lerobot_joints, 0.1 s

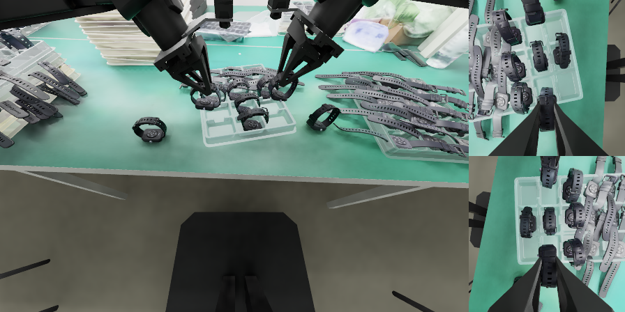R joints -102 39 96 -96 -99 43 66, 512 -85 94, -6 41 -91, 99 16 1, 20. L joints 100 -42 -93 106 99 -27 -68, 489 83 88, -1 -41 -91, -100 1 0, 19. Torso joints 200. Base. Camera 217 24 263, 49 0 -87, 0 -100 0
{"right_j1.pos": -101.6, "right_j2.pos": 39.1, "right_j3.pos": 95.6, "right_j4.pos": -96.0, "right_j5.pos": -99.2, "right_j6.pos": 42.7, "right_j7.pos": 66.1, "right_grip.pos": 20, "left_j1.pos": 99.9, "left_j2.pos": -42.3, "left_j3.pos": -92.8, "left_j4.pos": 106.3, "left_j5.pos": 99.0, "left_j6.pos": -26.8, "left_j7.pos": -67.8, "left_grip.pos": 19, "t1.pos": 200.0, "forward.pos": 0.0, "left.pos": 0.0, "turn_left.pos": 0.0}

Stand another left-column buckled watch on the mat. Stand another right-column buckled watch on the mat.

{"right_j1.pos": -101.6, "right_j2.pos": 41.4, "right_j3.pos": 95.6, "right_j4.pos": -95.1, "right_j5.pos": -100.5, "right_j6.pos": 46.4, "right_j7.pos": 67.0, "right_grip.pos": 9, "left_j1.pos": 99.9, "left_j2.pos": -47.1, "left_j3.pos": -92.8, "left_j4.pos": 106.3, "left_j5.pos": 100.4, "left_j6.pos": -30.3, "left_j7.pos": -68.7, "left_grip.pos": 7, "t1.pos": 200.0, "forward.pos": 0.0, "left.pos": 0.0, "turn_left.pos": 0.0}
